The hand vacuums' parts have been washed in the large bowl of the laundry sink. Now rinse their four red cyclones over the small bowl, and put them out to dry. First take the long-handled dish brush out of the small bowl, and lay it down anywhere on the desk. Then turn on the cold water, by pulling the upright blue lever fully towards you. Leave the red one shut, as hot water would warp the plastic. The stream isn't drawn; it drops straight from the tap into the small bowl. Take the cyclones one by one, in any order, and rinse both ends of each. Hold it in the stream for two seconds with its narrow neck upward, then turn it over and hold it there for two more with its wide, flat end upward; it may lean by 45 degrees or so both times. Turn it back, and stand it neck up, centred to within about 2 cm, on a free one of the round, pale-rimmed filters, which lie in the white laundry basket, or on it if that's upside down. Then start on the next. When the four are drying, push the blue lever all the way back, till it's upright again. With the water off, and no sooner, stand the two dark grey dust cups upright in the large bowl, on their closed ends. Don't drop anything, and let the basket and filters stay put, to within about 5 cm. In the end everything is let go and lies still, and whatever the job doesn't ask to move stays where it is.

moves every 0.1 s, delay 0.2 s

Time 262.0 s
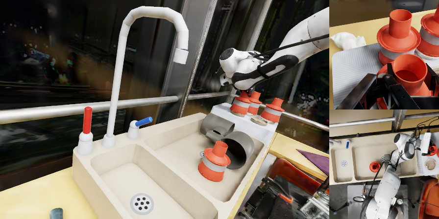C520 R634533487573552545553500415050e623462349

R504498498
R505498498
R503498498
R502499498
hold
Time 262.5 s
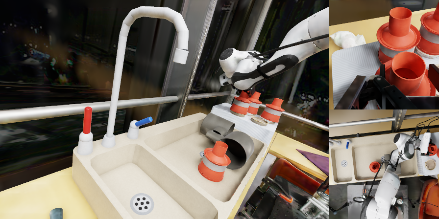C520 R634533486573552545552500415066e623462349

hold
hold
hold
hold
hold
hold
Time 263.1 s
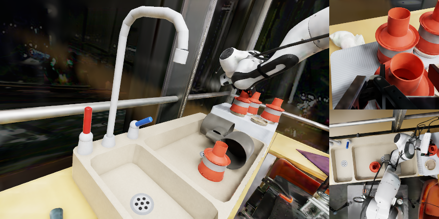C520 R634533486573552544552500414066e623462348

hold
R489480493501500501500
R478460486501501502500
R467461479504509511500
R461470474508517520500
R461491476512524528500
R464509481515529533500
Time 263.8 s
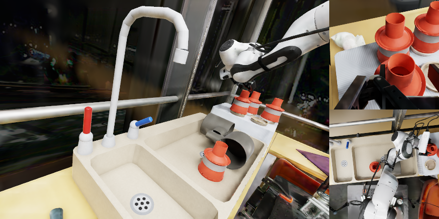C520 R626524480571557540546505411066e622458346

R467521482516534534500
R469526482516537535500
R470525475514540533500
R471523468512543531500
R472521457508546527525
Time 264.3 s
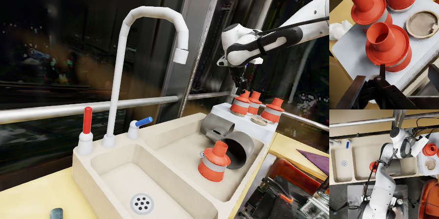C520 R613530470555579526500531405066e623455343

R474520447504548524525
R476519437500549521522
R478519431497550518512
R481517426494551515500
R483516423491551513500
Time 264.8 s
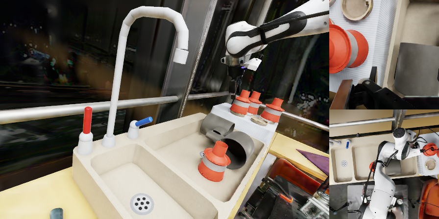C520 R603537453538592505444527421090e624452341

R484516424489550511500
R484516426488550510500
R484516430487549509500
R484516433486548508500
R484516438485547507500
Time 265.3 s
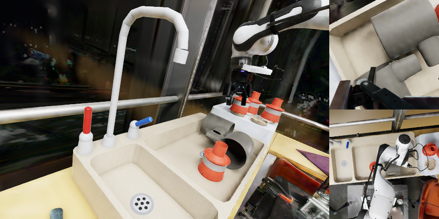C520 R594544425514596474406505467091e628445336

R483516443484546507500
R482518450484545506500
R482519455483544505500
R482520459482543504500
R481520462482542504500
